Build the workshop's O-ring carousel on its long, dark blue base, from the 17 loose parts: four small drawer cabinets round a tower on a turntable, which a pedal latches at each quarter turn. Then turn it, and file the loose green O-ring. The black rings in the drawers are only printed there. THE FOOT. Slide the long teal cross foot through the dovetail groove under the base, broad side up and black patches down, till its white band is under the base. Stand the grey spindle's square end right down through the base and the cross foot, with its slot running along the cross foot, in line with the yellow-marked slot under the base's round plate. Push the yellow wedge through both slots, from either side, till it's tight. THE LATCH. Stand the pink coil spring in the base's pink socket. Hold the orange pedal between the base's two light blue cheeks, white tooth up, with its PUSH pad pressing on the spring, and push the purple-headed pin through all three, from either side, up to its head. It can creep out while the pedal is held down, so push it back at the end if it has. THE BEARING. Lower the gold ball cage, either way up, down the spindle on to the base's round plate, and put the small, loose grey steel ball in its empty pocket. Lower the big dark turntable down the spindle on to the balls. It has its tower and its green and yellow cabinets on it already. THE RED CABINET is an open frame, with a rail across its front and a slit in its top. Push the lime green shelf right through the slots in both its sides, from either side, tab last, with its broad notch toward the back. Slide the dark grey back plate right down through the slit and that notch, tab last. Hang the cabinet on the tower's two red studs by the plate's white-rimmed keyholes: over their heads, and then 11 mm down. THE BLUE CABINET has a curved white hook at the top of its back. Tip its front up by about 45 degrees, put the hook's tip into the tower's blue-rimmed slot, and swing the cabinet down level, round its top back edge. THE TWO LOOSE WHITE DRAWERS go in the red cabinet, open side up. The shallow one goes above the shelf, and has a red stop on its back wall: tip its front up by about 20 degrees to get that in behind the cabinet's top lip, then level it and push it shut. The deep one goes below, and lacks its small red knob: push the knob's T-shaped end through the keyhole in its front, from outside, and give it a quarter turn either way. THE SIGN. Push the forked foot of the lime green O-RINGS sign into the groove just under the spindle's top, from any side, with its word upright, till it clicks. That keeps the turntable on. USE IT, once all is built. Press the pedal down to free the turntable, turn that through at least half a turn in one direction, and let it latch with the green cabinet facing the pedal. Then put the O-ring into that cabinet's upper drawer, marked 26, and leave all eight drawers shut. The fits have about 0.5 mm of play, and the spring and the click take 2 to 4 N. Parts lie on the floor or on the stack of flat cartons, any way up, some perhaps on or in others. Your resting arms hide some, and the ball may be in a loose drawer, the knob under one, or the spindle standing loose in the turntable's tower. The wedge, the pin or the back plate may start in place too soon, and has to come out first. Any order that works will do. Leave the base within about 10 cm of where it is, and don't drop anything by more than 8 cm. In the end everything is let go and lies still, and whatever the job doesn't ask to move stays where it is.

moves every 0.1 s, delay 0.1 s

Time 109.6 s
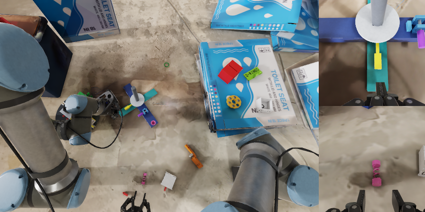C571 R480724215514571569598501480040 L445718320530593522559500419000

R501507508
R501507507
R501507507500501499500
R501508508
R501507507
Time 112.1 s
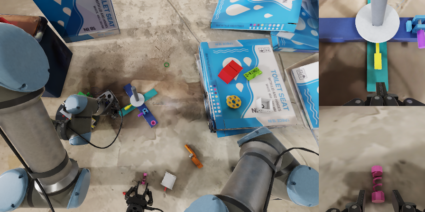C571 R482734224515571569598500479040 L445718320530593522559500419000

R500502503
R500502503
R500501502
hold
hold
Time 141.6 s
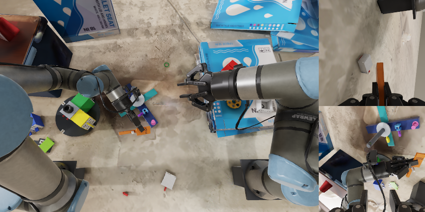C571 R515616303431568522521549415033 L483685284555547431528411463010

R467476460492499519500
R474479464492499516500
R481483470493498513500
R487488477494498510500
R493493486496499506500
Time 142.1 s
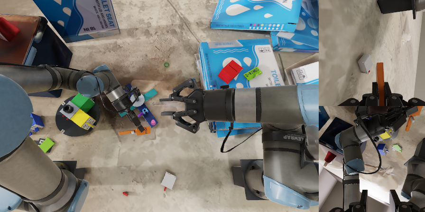C571 R502606286414549514510543410033 L483685284555547431528411463010

R497498493
hold
hold
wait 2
R499502501
R495507501
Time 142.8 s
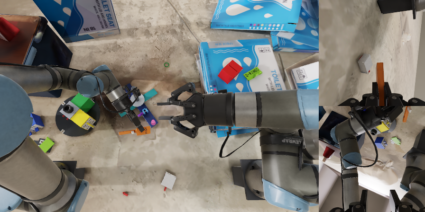C571 R501605284412546512509541409033 L483685284555547431528411463010

R489515502
R484524503
R481532503
R480539503
R480546503
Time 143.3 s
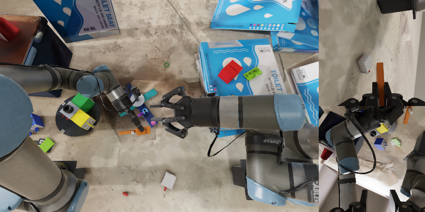C571 R494615285412546512509541409033 L483685284555547431528411463010

R482552503
R485557503
R489559502
R494561501
R500561500
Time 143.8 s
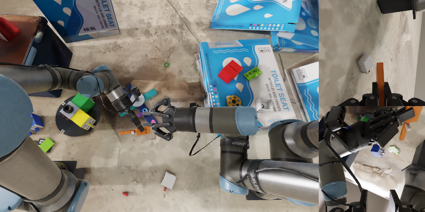C571 R488638286412546512509541409033 L483685284555547431528411463010

R505560499
R510557499
R514553498
R518548498
R519542497
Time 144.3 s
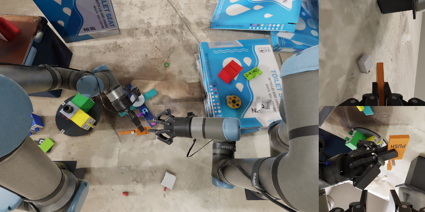C571 R492665285412546512509541409033 L483685284555547431528411463010

R520536497
R518530497
R516524498
R512517498
R508511499
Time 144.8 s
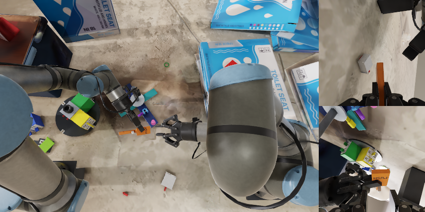C571 R500678284412546512509541409033 L483685284555547431528411463010

R504505499
R501502500
hold
hold
hold
R495503501500500500521
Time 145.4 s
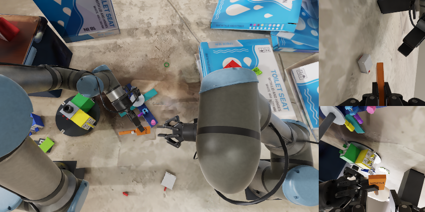C571 R501679284412546512509541409033 L483685284555547431528411463010

R490506502500500500521
R486508502499500500521
R487508502499500499508
R491505501
R492504501
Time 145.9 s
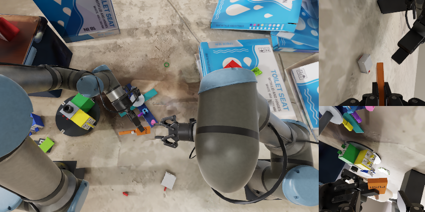C571 R496682284413547511509540409054 L483685284555547431528411463010

R492504501
R491505502
R492505501
R492505501
R493505501
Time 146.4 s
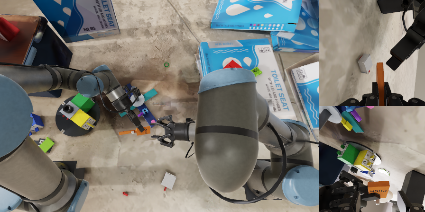C571 R492684285412547512509540409054 L483685284555547431528411463010

R494505501
R494504501
R495504501
R495504501
R496504500
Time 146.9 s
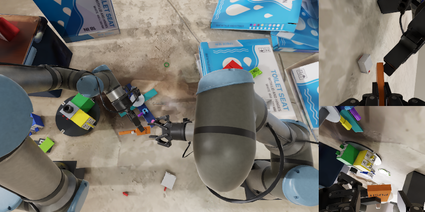C571 R489685285412547512509540409054 L483685284555547431528411463010

R496503500
R497503500
R497502500
R497502500
R497502500
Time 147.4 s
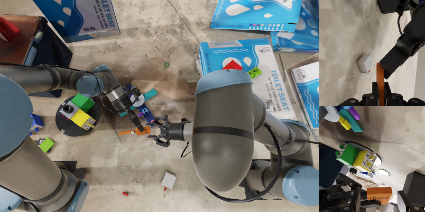C571 R488686285413547512509540409054 L483685284555547431528411463010

R497502501
R498502500
R498503500
R498503500
R498503501
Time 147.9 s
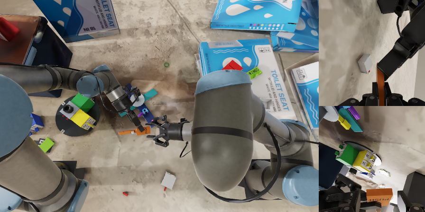C571 R487687285412547512509540409054 L483685284555547431528411463010

R498502500
R498502500
R498502500
R497502500
R498502500
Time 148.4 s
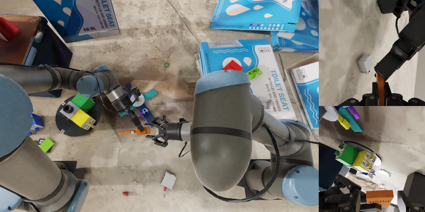C571 R486687286412547512509540409054 L483685284555547431528411463010

R499502500
hold
hold
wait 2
R500500500500499500460
R500500500500499500460
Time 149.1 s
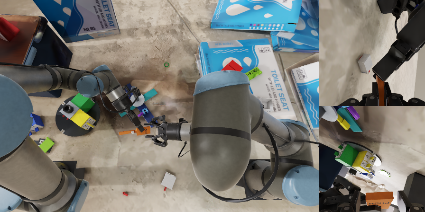C571 R485688286412547511510540409054 L483685284555547431528411463010

R500500500500500500460
R500499500500500500462
R500499501500500500466
R500499500500500500466
R500500500500500500466
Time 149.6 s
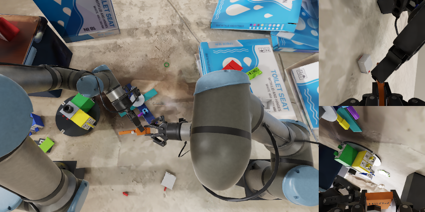C571 R485688286413547511510540409035 L483685284555547431528411463010

hold
R500499500
hold
hold
L500500499500500500516
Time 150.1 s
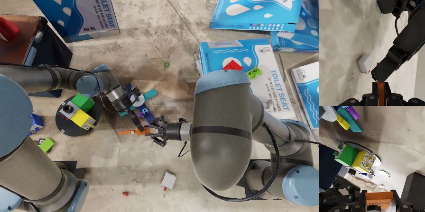C571 R485688286413547511510540409035 L483685284555547431528411463010

L500500499500500500516
L500499500500500500516
L500499500500500500507
L497497504
L494496508
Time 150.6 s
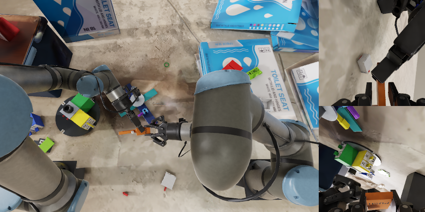C571 R485687286412547511510540409035 L483685284555546431528411463026

L490488514
L487483517
L487465517
L489452515
L494462508
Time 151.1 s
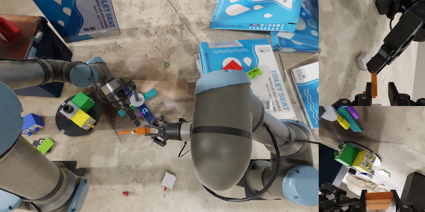C571 R485687286413547511510540409035 L478674291555546431528411463026

L497484504
hold
hold
hold
R502505503498505500490 L500500500500500500511
R503510506495510500490 L500500500500500500511
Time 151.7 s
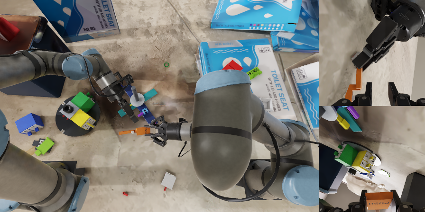C571 R485687286413547511509540409035 L477670292555546431528411463026

R504514507493514499490 L500500500500500500510
R504514506493514499490
R505514506493514499490 L499506503504499501500
R505514506493514500490 L498512505509498502500
R505514507493514499490 L497515506512497503500
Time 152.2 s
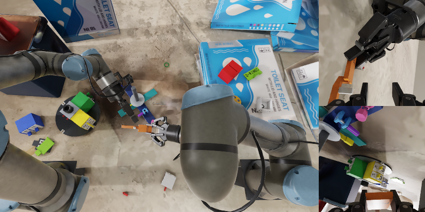C571 R487693289417550524490530405035 L477671292555549433529413461037

R505514506493514499490 L497514506512497503500
R505515506493514499490 L497514506511497503500
R505515506493514499490 L497515506511497503500
R505514507494513499490 L497515506511497503500
R505514507494513499490 L497515507512497503500
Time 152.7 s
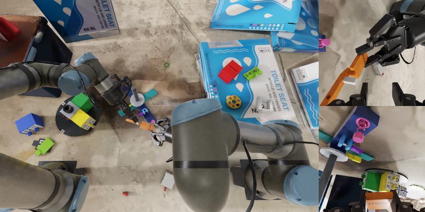C571 R490700293425555538467519407034 L476679295555564447536424446037

R505514506494514499490 L497514507512498503500
R505514506493514499490 L497514507512498502500
R505514506493514500490 L497514506511498502500
R504513506493514500490 L497515506512497502500
R504513506493514500490 L497515506512497503500
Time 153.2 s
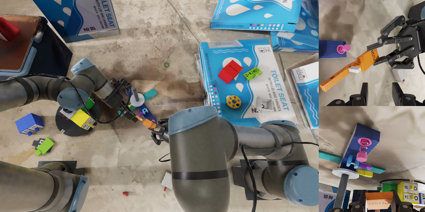C571 R492706296435560547448510415034 L474685299554575462541437434037

R504513506493514499490 L497515506512497503500
R504512506493514500490 L497514506511497503500
R504512506494514499490 L497514506511497503500
R504512506494514500490 L498515505511497503500
R504512506494514500490 L498515505511498503500
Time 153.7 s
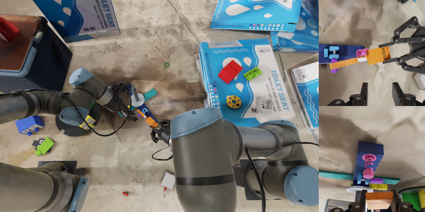C571 R495712299448566554430503428034 L473692302552583480547453426037

R504513506493514500490 L497515505512498503500
R504513506493513499490 L497515506512498503500
R502508504495509500490 L497515506512497502500
R500502501498504500490 L498514506510497502500
R499499500 L498509503507498502500
